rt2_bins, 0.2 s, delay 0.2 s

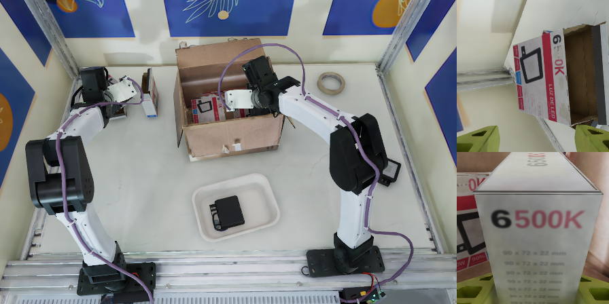R 475 -105 146, 61 8 -79, 79 5 61, 37. L 528 353 151, 78 19 -60, -51 -37 -78, 45. Camera -175 18 942, 51 -3 -86, -7 -100 -1

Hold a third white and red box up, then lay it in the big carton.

0 127 130 133 130 127 128 185 128 128 127 127 128 129 134
